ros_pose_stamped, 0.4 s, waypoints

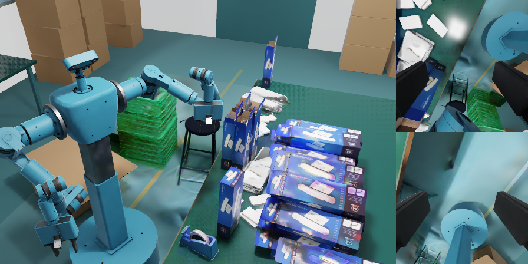R 381 -410 238, 23 0 -97, -63 -76 -15, 72. L 420 417 455, -3 1 -100, -67 -75 1, 72. Base. Head 0 41. Camera 1398 -707 1454, -56 60 -56, 73 68 0
right_pose: {position: {x: 0.3810, y: -0.4098, z: 0.2377}, orientation: {x: -0.932, y: 0.344, z: -0.109, w: 0.041}}
right_gripper: {position: 0.0720}
left_pose: {position: {x: 0.4198, y: 0.4173, z: 0.4554}, orientation: {x: -0.934, y: 0.356, z: 0.015, w: 0.002}}
left_gripper: {position: 0.0720}
base: {forward: 0.0000, left: 0.0000, turn_left: 0.000}
head: {pan: 0.000, tilt: 0.717}

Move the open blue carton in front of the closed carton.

right_pose: {position: {x: 0.3808, y: -0.4096, z: 0.2374}, orientation: {x: -0.932, y: 0.343, z: -0.108, w: 0.041}}
left_pose: {position: {x: 0.4199, y: 0.4174, z: 0.4558}, orientation: {x: -0.934, y: 0.356, z: 0.015, w: 0.003}}
base: {forward: 0.0034, left: -0.0070, turn_left: -0.011}
